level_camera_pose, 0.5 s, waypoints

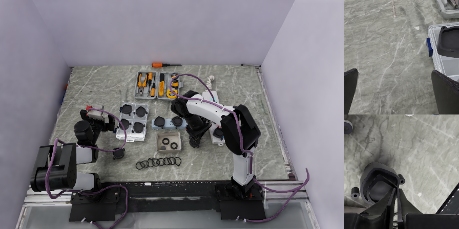R 129 887 406, 44 90 -10, 47 -32 -82, 3. L -312 863 523, 13 18 98, 99 7 -14, 88. Camera 953, 1 85 52, 100 -1 0
R532722351544590490547468418003 L422716381513518598599507486088

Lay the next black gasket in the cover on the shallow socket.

R532723351544589490546468417000 L422716381513518598599508486088
